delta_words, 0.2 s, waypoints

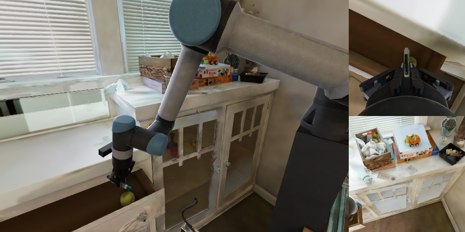R -220 533 582, -17 98 10, 51 0 86, 16. Camera 637, 0 38 93, 100 0 0

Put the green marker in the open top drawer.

R left 55 down 94 near 39 tipaway 1 ccw 2 tipleft 2 close 16
